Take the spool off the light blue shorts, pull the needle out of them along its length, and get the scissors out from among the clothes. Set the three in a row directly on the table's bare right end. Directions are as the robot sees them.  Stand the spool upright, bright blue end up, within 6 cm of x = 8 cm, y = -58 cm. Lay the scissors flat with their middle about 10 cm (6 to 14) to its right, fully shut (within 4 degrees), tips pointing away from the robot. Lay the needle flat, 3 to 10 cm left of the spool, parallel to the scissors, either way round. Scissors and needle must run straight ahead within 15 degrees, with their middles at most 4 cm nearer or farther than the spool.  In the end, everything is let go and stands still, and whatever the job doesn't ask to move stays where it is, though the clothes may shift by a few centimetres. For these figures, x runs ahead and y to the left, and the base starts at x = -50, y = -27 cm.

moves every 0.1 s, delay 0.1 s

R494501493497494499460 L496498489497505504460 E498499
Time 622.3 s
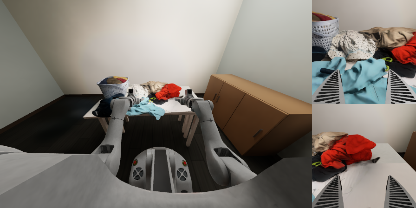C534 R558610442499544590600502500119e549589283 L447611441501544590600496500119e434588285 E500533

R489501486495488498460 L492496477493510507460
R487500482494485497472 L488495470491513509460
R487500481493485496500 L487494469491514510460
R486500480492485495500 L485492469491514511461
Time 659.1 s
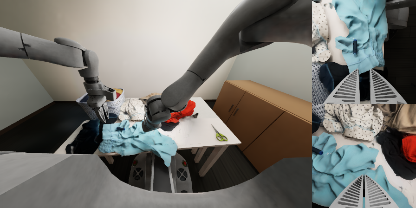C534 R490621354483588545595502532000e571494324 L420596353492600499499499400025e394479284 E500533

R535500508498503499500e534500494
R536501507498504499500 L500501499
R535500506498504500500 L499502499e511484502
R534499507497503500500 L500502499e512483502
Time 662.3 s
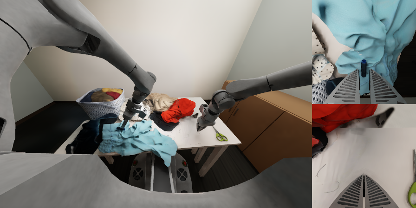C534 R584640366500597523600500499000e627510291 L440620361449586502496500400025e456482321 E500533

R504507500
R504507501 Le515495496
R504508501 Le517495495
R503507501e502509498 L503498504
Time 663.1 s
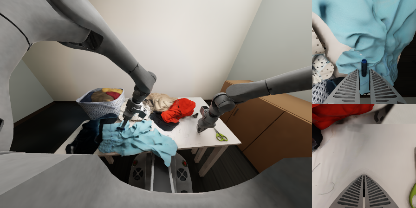C534 R585644366500597523600501499000e627513291 L440620361449586502496500400025e460480320 E500533

R502502500
hold
hold
hold
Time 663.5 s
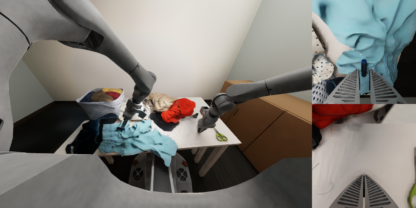C534 R586644366500597523600500499000e627513291 L440620361449586502496500400025e460480320 E500533

R500500500500500500518 L498503500
R500500500500500500518 L496506500
R500500500500500500511 L495508499
L495509498e504504501
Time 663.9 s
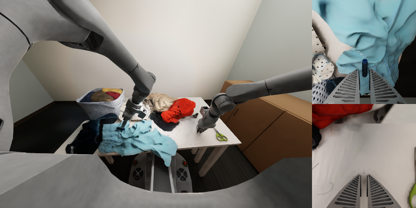C534 R586644366500597523600500499016e628513290 L439620362449586503496501400025e460481320 E500533

R501485499 L496509498e506503501
R502470499 L498508500
R509465500500498501500 L497507501
R515466500500497501500 L496508499
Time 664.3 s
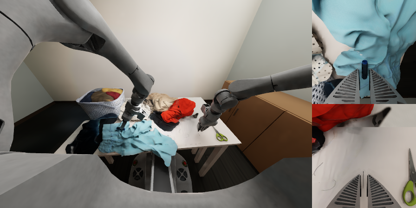C534 R587637365500597523600500500016e629511288 L437623361449586502496501400025e461482320 E500533

R515473502500498500500e507501483 L497506499
R519478503501496500500e507505484 L497507499
R526482501501495501500 L496508499
R529482501500495501500 L495508499499501499500
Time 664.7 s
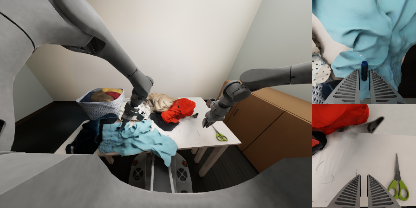C534 R594627365499597523600500506016e631510281 L436626361449586502497501400025e460483321 E500533

R530483502500495501500 L495508499
R518490501 L497505499e504502500
R515492500500498500500 L499503499e506501500
R518491500500496500500 L502500501
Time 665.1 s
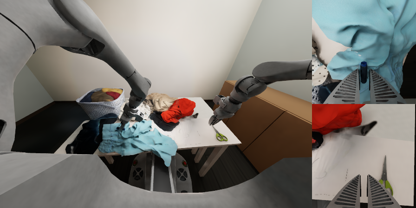C534 R604622366497597523599501513016e633511277 L434628361450586502496500400025e460484322 E500533

R519491500500497500500
R511494499
R508495499500499501500
R509496500500498501500
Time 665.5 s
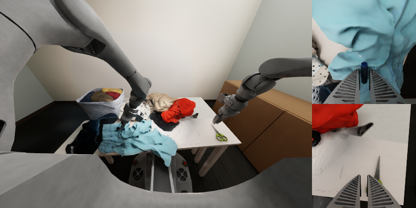C534 R610619366496597523599500517016e633511275 L434628361450586502496500400025e461484321 E500533

R509496500
R507496500500499500500
R506497500e500494498
R505497499500499500500e500493498
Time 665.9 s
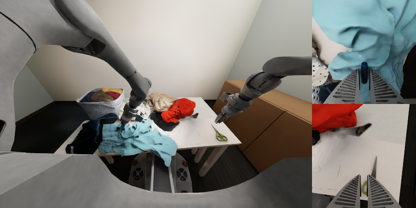C534 R613618365495597522598501519016e633511274 L434628361450586502496500400025e461484321 E500533

R505493505501498500500
R505494505
R504497502
hold
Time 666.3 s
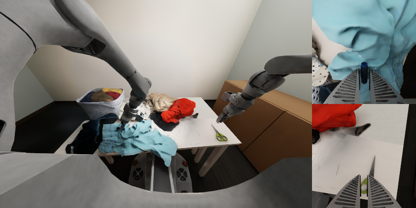C534 R615616366495597523598501521016e633510274 L434628361450586502496500400025e461484321 E500533

hold
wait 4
L500500500500500500495
L500500500500500500495
L500500500500500500492
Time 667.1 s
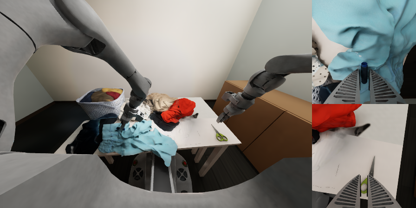C534 R615616366495597523598501521016e633510274 L434628361450586502496500400022e461484321 E500533

L500500500500500500492
L504486499500500500492
L507472499500500500495
L510463500500500500494
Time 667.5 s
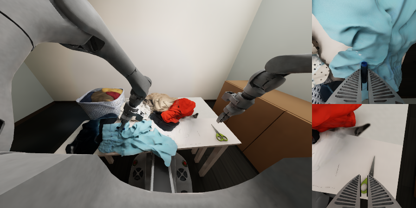C534 R615616366495597523598501521016e633510274 L435624361450586502496500400014e461482320 E500533

L510461501500500500495
L506476502501501500495
L502492502501501500506
hold
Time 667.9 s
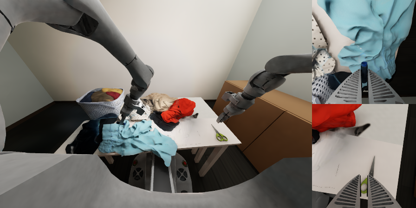C534 R615616366495597523598501521016e633510274 L438613361450586502496500400014e462474315 E500533

hold
hold
L514500500501499496500
L528500500502498492500
L533501499502497489500
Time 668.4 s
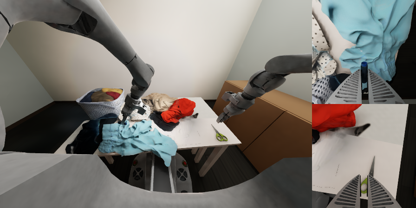C534 R615616366495597523598501521016e633510274 L442613361453588502496501400014e461473315 E500533

L533501499502497489500
L535501498503497488500
L535501498503497488500
L534501498502497488500
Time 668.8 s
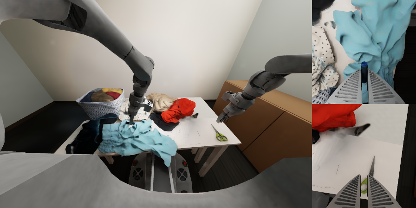C534 R615616366495597523598501521016e633510274 L457614361468595505500505400014e455470314 E500533

L535502499502498488500
L536502498502497488500
L536503497502497488500e478506504
L536504497502498488500e477509505
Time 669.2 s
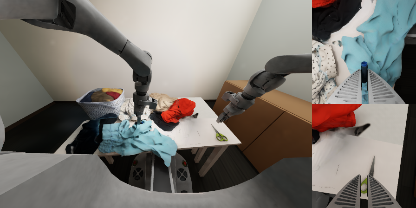C534 R615616366495597523598501521016e633510274 L472613362485598508504509400014e448469313 E500533

L531505494501497489500
L533504495501497489500
L536504496501497488500
L536505496501497488500
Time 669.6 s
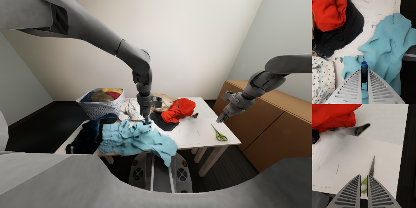C534 R615616366495597523598501521016e633510274 L486614361501599511509511401014e441472315 E500533

L536505496501497488500e481515506
L536505496501497488500e481517506
L533507494501497488500
L536506495501498488500
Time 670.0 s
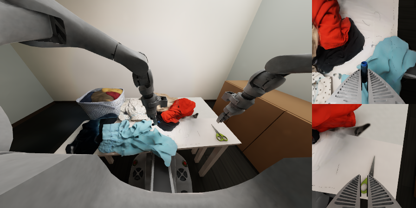C534 R615616366495597523598501521016e633510274 L501615361517597515515513402014e435477316 E500533

L537505495501498488500
L536505495501497487500
L536505495501497487500e486523507
L536505495501497488500
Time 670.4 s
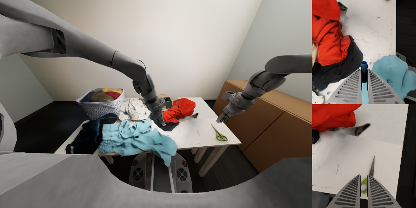C534 R615616366495597523598501521016e633510274 L516616361533592519520513403014e430483318 E500533

L535508494501497488500
L536507494501498488500
L536506495501498488500
L536506497502498488500e493533509
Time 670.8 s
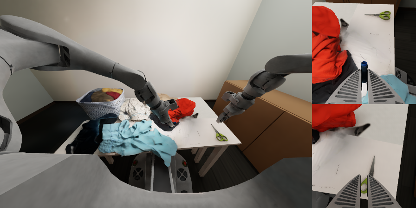C534 R615616366495597523598501521016e633510274 L531618360548585523526512404014e427492321 E500533

L537507497502497487500e494536509
L534511494501497487500
L535509494501498488500
L535509495501498488500
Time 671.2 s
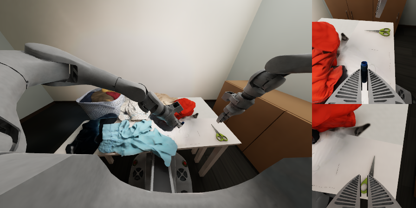C534 R615616366495597523598501521016e633510274 L546619360561574529531511406014e427504325 E500533

L536508497502497488500
L536508496502497488500
L537508495501498487500e507546503
L536509496501498487500e508548501
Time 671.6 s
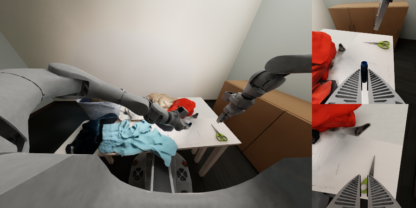C534 R615616366495597523598501521016e633510274 L561620360572560533536509407014e430518327 E500533

L533513495501497488500
L536510495501497488500
L537508496501498488500
L536509496501498488500
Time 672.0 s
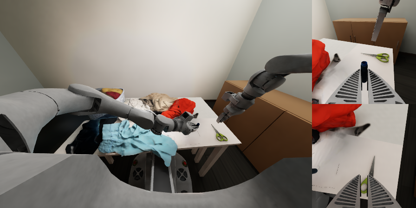C534 R615616366495597523598501521016e633510274 L576623360581546538540505409014e436535327 E500533

L536510496502497488500e522548489
L535514497501498489500e525548486
L531521495500498491500
L520514495500499495500
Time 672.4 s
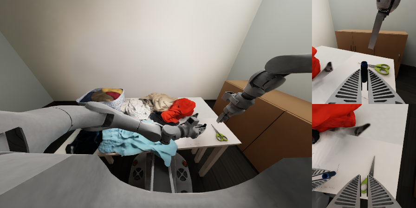C534 R615616366495597523598501521016e633510274 L589626361585531542544502410014e444551324 E500533

L514515496
L512516501
L512517501
L508510499499500499500
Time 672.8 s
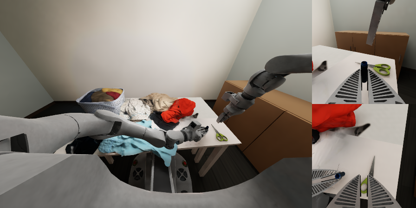C534 R615616366495597523598501521016e633510274 L595632361586528543544501410014e451558321 E500533

L506509498
L505510499
L504509499
L503508499
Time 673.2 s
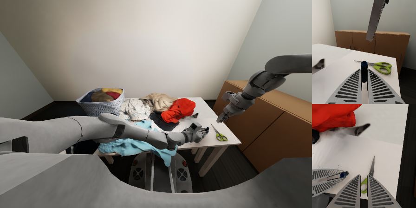C534 R615616366495597523598501521016e633510274 L597636361586528543545500411014e455561319 E500533

L503506498
L502506498
L502506498
L501507498
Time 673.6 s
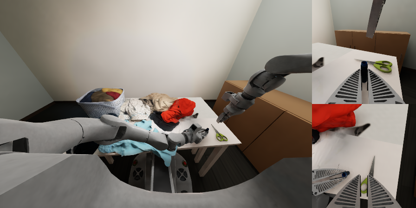C534 R615616366495597523598501521016e633510274 L598638362586528543545500411014e456562318 E500533

L501505497
L501504497
L500504497
L500504497
